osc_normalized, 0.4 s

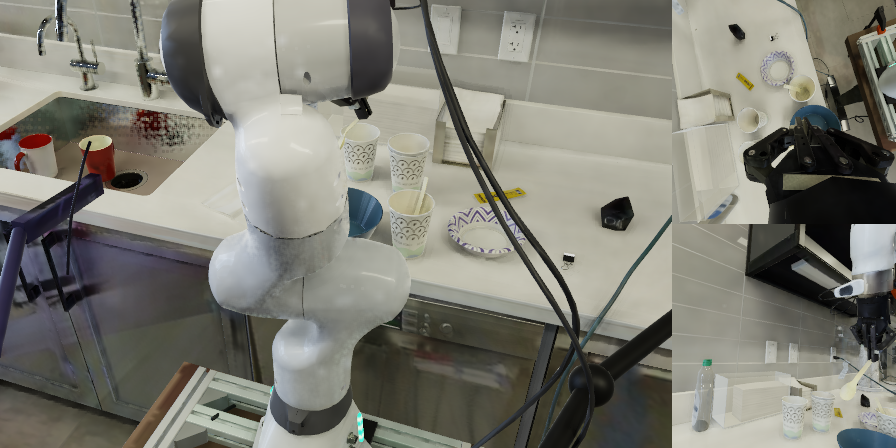R 425 60 275, 11 -40 -91, -94 24 -22, 9. Camera -589 -246 790, 76 27 -58, 33 -94 -1

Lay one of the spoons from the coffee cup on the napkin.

[-0.005, 0.257, -0.133, 0.104, -0.147, -0.183, 0.99]
